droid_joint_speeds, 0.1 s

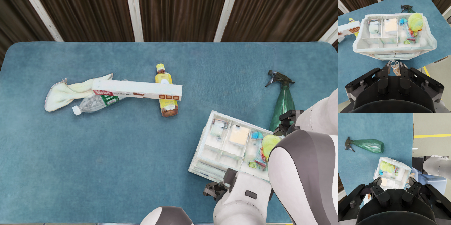R joints 0 -40 -1 -153 0 113 44, 332 -256 311, -1 1 -100, -100 0 1, 85. L joints 3 -33 -72 -152 -31 155 -70, 250 -158 218, 39 -14 -91, -33 -95 0, 26. Camera 199 1 863, 37 1 -93, 6 -100 1

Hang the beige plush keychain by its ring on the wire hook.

[0.00, 0.00, 0.00, 0.00, 0.00, 0.00, 0.00, 0.00, 0.06, -0.01, -0.06, 0.01, 0.01, 0.02, -0.02, 1.00]
